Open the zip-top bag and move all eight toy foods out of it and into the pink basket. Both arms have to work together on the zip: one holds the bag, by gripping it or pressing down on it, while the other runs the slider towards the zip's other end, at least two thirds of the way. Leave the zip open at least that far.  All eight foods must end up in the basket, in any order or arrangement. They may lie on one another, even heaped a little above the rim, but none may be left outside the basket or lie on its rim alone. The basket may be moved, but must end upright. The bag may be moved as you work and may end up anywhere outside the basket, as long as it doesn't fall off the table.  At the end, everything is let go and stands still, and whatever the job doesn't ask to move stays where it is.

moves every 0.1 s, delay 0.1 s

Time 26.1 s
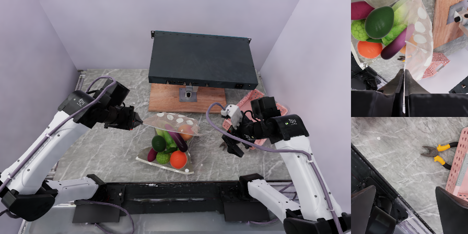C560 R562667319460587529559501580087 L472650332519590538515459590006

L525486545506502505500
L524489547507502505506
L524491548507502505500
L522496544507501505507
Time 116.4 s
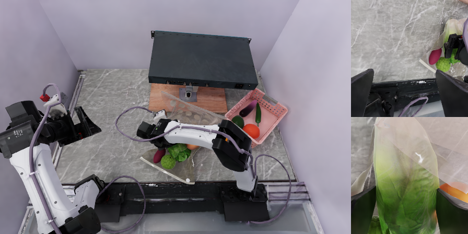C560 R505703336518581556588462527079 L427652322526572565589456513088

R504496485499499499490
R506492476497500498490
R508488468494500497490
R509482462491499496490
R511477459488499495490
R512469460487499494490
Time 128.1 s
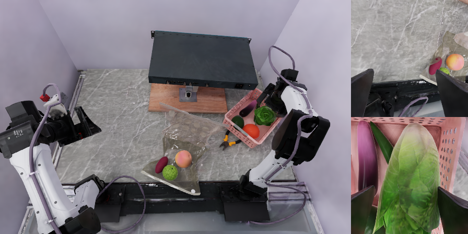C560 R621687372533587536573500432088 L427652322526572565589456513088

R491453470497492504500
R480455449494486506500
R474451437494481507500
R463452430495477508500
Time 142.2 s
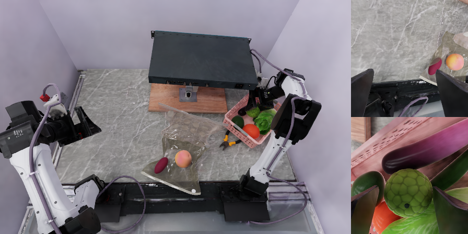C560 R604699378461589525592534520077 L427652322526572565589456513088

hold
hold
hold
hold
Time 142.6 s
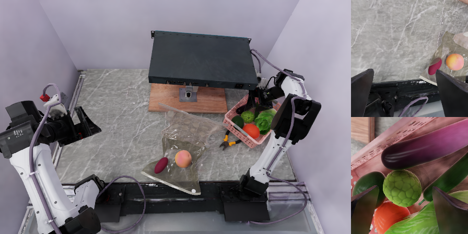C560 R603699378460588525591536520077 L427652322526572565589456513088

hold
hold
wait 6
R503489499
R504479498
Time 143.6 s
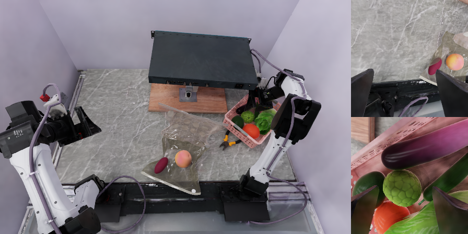C560 R603699378460588525591536521077 L427652322526572565589456513088

R506464496
R508454493
R510448480499506499500
R511446467498513500500
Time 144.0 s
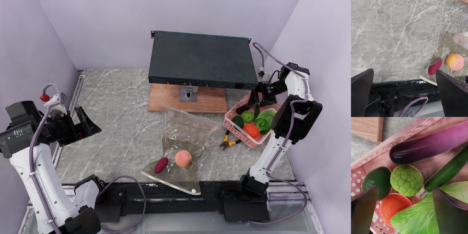C560 R604689380460588527591534523077 L427652322526572565589456513088

R508444447497521500500
R505436435498526498500
R494436427499527497500
R486441426499526497500
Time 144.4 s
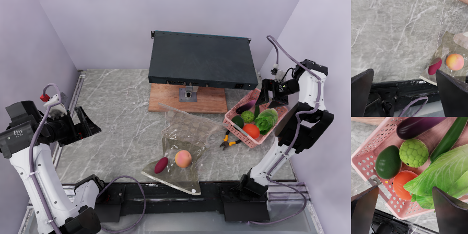C560 R607673367466588532594534508077 L427652322526572565589456513088

R475454427498523498500
R469465428496521498500
R459475429495518498495
R453481431495515497495
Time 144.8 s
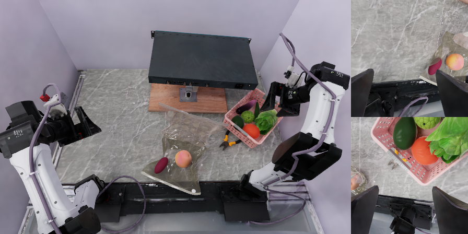C560 R599657346476589540595530490077 L427652322526572565589456513088

R445489436496512496493
R441495440496510496500
R447502450496509495500
R455506459496510495500
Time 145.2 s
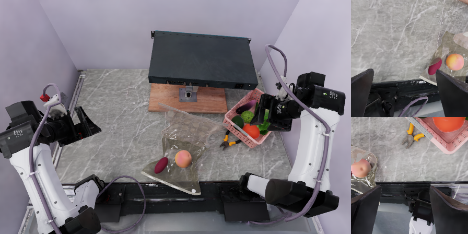C560 R580651327482590540596525487070 L427652322526572565589456513088

R465510470497512495500
R471513477498513495500
R476513483499514495500
R478512487501514495500
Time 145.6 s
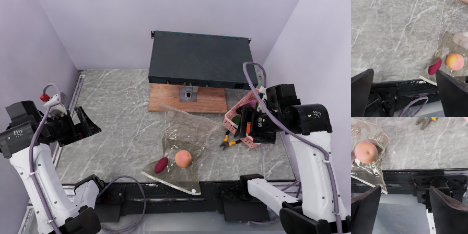C560 R565652315484591537597521490070 L427652322526572565589456513088

R479512490502514495500
R478513491503514495500
R476515492505514495495
R474516493506514495495
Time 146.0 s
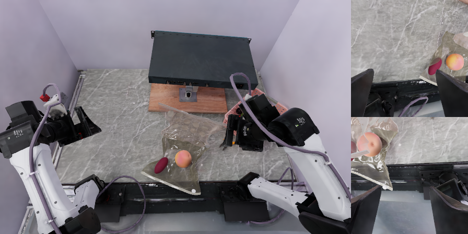C560 R555654309487592537598517491069 L427652322526572565589456513088

R467520493507514495500
R461522494508515496500
R450530494509515496500
R442534494510515498500
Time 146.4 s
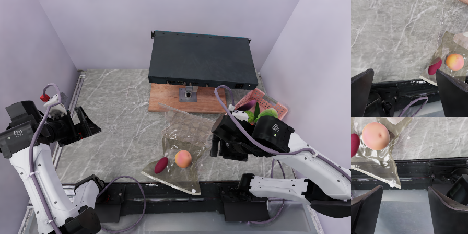C560 R543659302491592538599513492066 L427652322526572565589456513088

R435538497512515501500
R431540499512515504500
R431542502512515507500
R430545503511515508500
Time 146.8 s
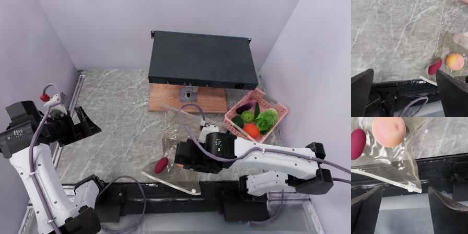C560 R523672296500591541599505488066 L427652322526572565589456513088

R434546506511514508500
R437545507510514509500
R446538511510513510500
R452531512509512511500
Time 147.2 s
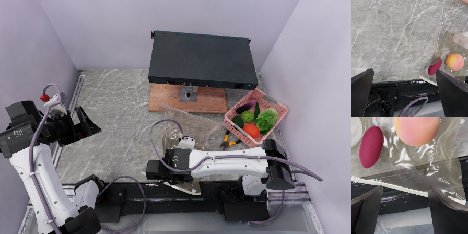C560 R505689295505589545598505478066 L427652322526572565589456513088

R465523514509510510500
R475518514508508508500
R484509513508505507500
R491502512507504505500
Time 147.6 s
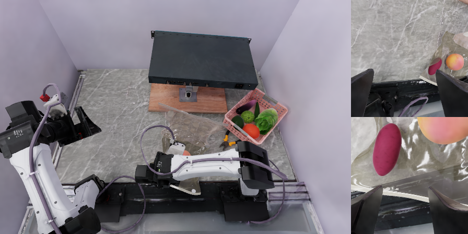C560 R495698296504589546595510472066 L427652322526572565589456513088

R496498511507503504500
R499498511507503502500
R500498511507503502500
R501498511506503501500
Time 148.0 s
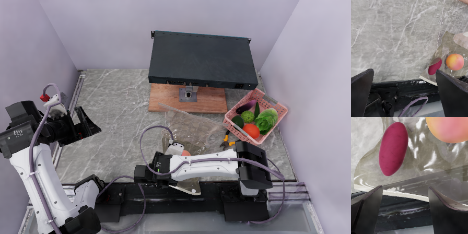C560 R493699296502588547595513471066 L427652322526572565589456513088

R502499509505502501500
R503500507504501500500
R503500504
R503501502
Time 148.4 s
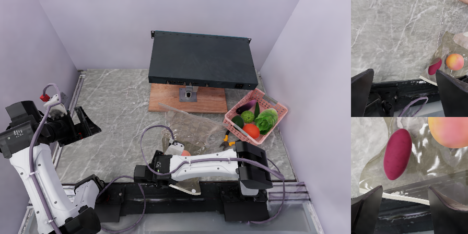C560 R493698298501586551594516470066 L427652322526572565589456513088

R503500501
R502500500
hold
hold
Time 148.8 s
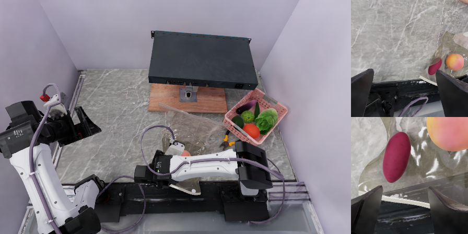C560 R493699299502585552594516470066 L427652322526572565589456513088

hold
R498506503
R495513507
R493521510
R493527514
R495531516
R496531516
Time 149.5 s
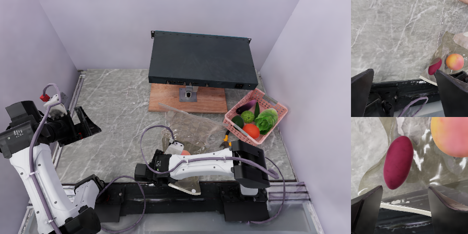C560 R493703301502585552594517469066 L427652322526572565589456513088

R495526514
R494523512
R495516507
R496511504
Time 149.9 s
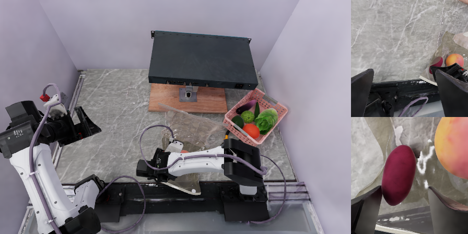C560 R493710305502585552594517469066 L427652322526572565589456513088

R497507501499499500460
R498506501499499499460
R499506501499499499460
R500506501499499498461
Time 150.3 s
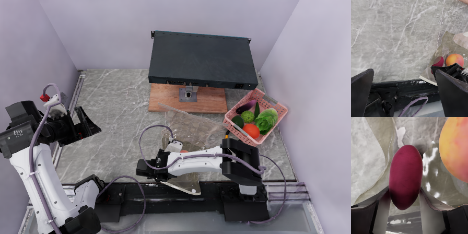C560 R492711306501585552594517469039 L427652322526572565589456513088

R500505501499499498461
R500504500499500499461
R504495496
R508487492
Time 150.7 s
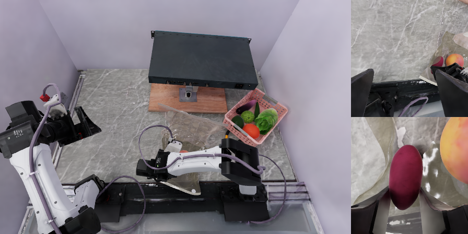C560 R492711306501585552594517470039 L427652322526572565589456513088

R511476488
R515465485
R514453485
R508444485
R502445488500500503490
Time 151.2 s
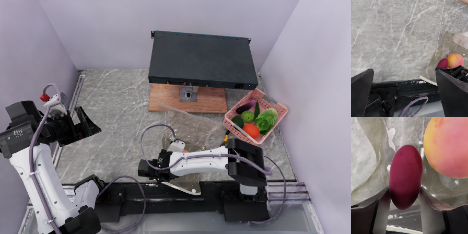C560 R496706304505585552594513470039 L427652322526572565589456513088

R501452490499501503490
R504467492
R504477492
R503482492
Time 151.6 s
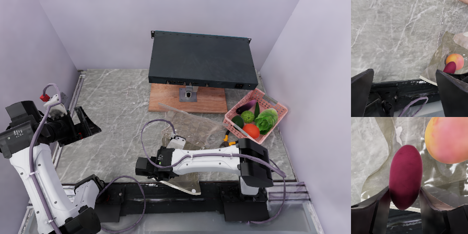C560 R495697303504585552594514470039 L427652322526572565589456513088

R500483493500500504490
R498483493500500505490
R497483493500500505490
R497484494500500505490
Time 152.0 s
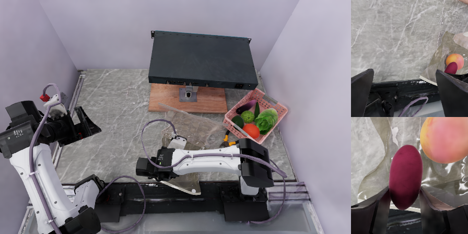C560 R497696303505585552595512470039 L427652322526572565589456513088

R498488496500500504490
R499495499
hold
R500503500
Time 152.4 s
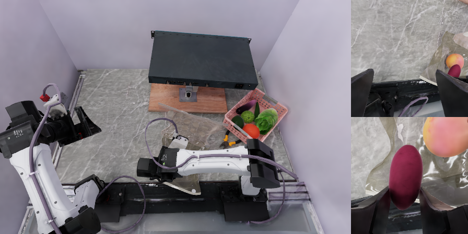C560 R496691301502585552594517470039 L427652322526572565589456513088

R500503500
R500503500
R500503500
R500503500
R500503500
R500503500
R500503500
R500502500
R504492499
R508482498
R523467497499499499490
R536452497
R555443498498498500490
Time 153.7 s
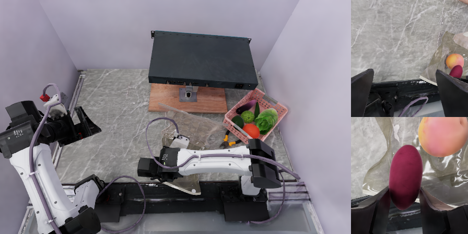C560 R499689301503586552594515470039 L427652322526572565589456513088

R568443500499497498490
R580454504498496494490
R589468508498495489490
R593479512497495487490
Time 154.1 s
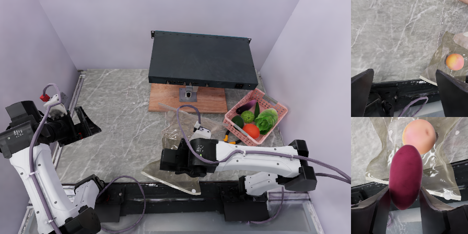C560 R515670301496586551594521472039 L427652322526572565589456513088

R592483513497493486490
R585487514497492487490
R579491514496491487490
R567496512496490488490
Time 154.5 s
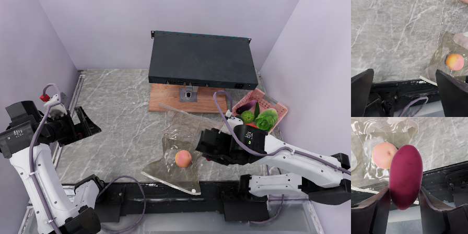C560 R541663306501587550595516471039 L427652322526572565589456513088

R557499511495489488490
R546501509495487490490
R540501510495487492490
R534502511495487494490
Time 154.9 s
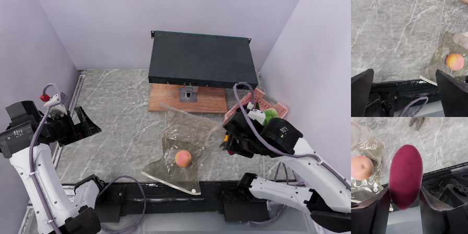C560 R560661311507588547596508472039 L427652322526572565589456513088

R530500514497487496490
R527501516497486497490
R527501519498486498490
R528501523498485499490
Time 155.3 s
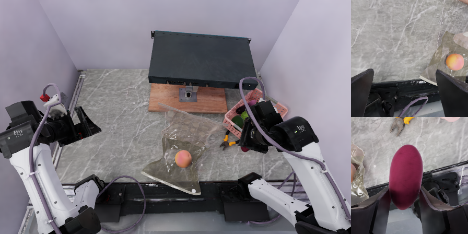C560 R572661313510590543596503473039 L427652322526572565589456513088

R530501527499485499490
R536501535500484499490
R542502543500484499490
R549502554502483500490
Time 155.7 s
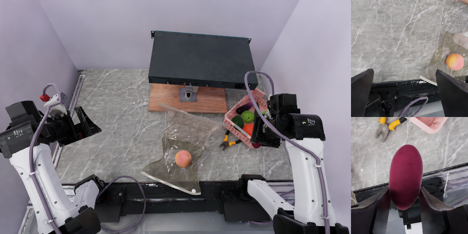C560 R584662318509592538597501475039 L427652322526572565589456513088

R554500563504483499490
R554501571507483498490
R553503575508484497490
R549506579509486496490
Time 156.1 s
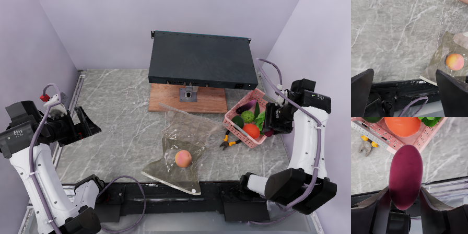C560 R599666330505595531598501482039 L427652322526572565589456513088

R546508582508488495490
R539513585508490495490
R533515586508492495490
R524517585509494494490
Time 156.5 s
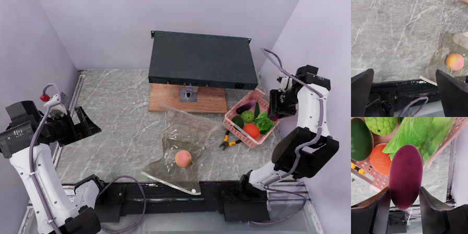C560 R612671352503595531600499492039 L427652322526572565589456513088

R516518584509496494490
R506519575510496494490
R502520567509498494490
R503524547508500495490
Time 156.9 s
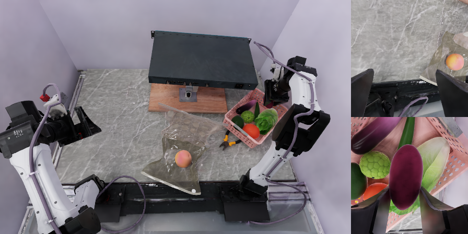C560 R617681376504594534600496498039 L427652322526572565589456513088

R505525535508502496490
R507528526508502497490
R507534520506502498490
R506539519505501499490
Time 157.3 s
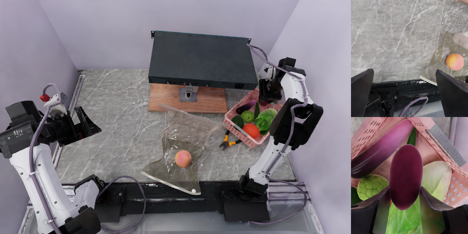C560 R617690384507593537600493499039 L427652322526572565589456513088

R505541519504501499490
R505534517505501499490
R504526516505501499490
R504514514506501499490
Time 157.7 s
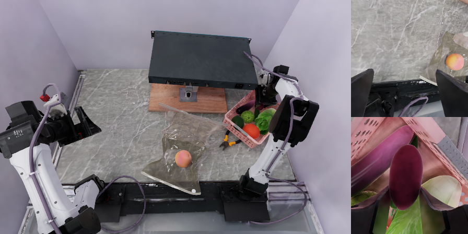C560 R618702386507593536600494498039 L427652322526572565589456513088

R503506513505501499490
R502503511504501499517
R502503508503501499517
R501503508503501499517
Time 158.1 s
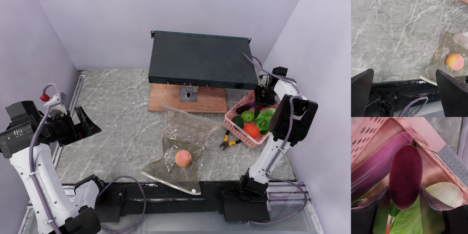C560 R619703387507592538600493498046 L427652322526572565589456513088

R501503507503501500500
R501503506
R500504503
R499503501
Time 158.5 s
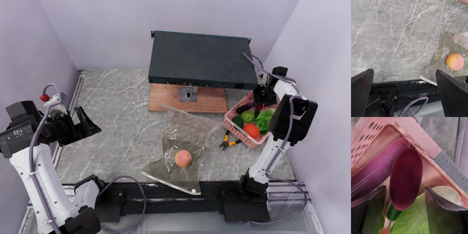C560 R619703389508591540600492497055 L427652322526572565589456513088

R499502500
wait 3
R499490497
R499479495
R498463493
